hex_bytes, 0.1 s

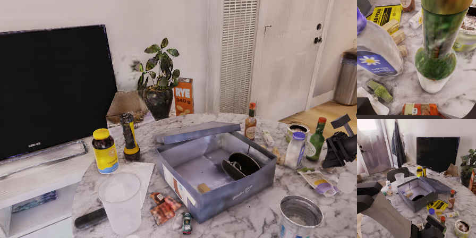R 528 564 713, -53 66 53, 76 10 65, 50. Camera 586, -2 45 89, 100 4 0

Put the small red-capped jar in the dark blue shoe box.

83F79B77B8287C783AE0D
